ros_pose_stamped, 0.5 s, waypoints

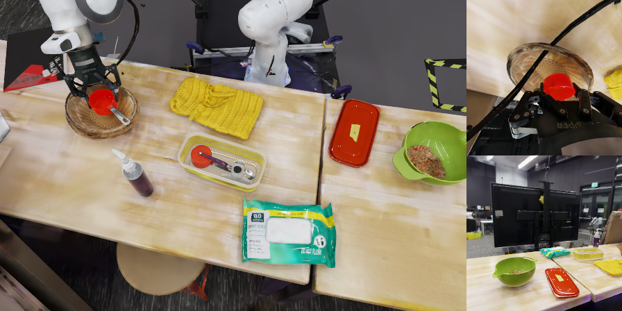R 263 -522 75, 45 13 -88, -30 95 -2, 72. Camera 835 -153 821, -46 1 -89, 3 100 0
pose: {position: {x: 0.2635, y: -0.5218, z: 0.0749}, orientation: {x: -0.148, y: 0.959, z: 0.029, w: 0.241}}
gripper: {position: 0.0717}

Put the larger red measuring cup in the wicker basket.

pose: {position: {x: 0.2568, y: -0.5374, z: 0.0615}, orientation: {x: -0.173, y: 0.957, z: 0.024, w: 0.232}}
gripper: {position: 0.0321}
